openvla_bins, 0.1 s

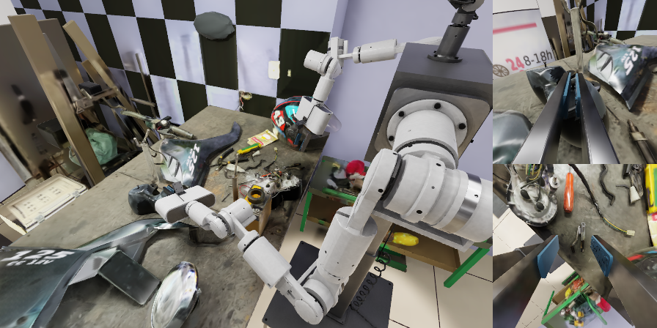R 220 -78 1011, -25 82 52, -34 -58 74, 44. L -273 89 851, -64 -23 73, 77 -27 58, 6. Camera 696, 0 -79 -62

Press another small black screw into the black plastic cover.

128 128 128 128 128 128 122 127 130 129 128 128 128 14
